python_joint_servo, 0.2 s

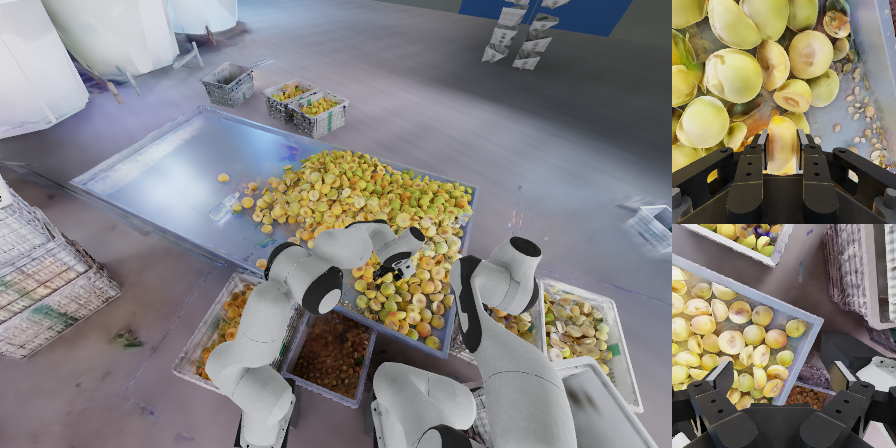R joints -12 -44 -20 -151 -14 108 21, 268 -424 717, 0 1 -100, -100 -2 0, 85. L joints -28 33 -19 -100 23 116 39, 464 -165 504, -2 28 -96, -61 76 24, 24. Camera -123 6 1545, 64 3 -76, 7 -100 2
right.servo_j([-0.213, -0.762, -0.356, -2.633, -0.251, 1.889, 0.375])
right.gripper.move(0.085)
left.servo_j([-0.490, 0.577, -0.323, -1.741, 0.408, 2.030, 0.687])
left.gripper.move(0.024)

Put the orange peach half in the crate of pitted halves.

left.servo_j([-0.461, 0.530, -0.324, -1.823, 0.400, 2.076, 0.687])
